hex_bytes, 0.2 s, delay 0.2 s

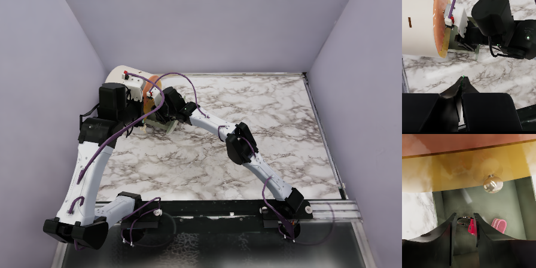R -198 872 604, -73 55 40, 48 -1 88, 30. L -208 639 449, 19 59 79, 97 0 -24, 2. Camera 954, 0 87 50, 100 0 0

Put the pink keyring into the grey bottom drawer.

7FC7FD805800800800D01800800800800800800FFF
